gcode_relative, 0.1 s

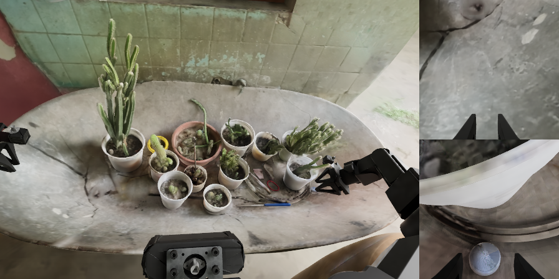R 399 -495 27, 14 55 -82, 88 -45 -15, 41. L 368 416 251, 0 -18 -98, -100 -2 0, 17. Camera 46 8 720, 64 -12 -76, -9 -99 8

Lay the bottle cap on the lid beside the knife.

T1 G91 G1 X2.6 Y2.6 Z-0.8 A0.3 B-0.6 C-3.2 S42.5
T2 G91 G1 X0.0 Y0.0 Z0.0 A0.0 B0.0 C0.0 S18.2
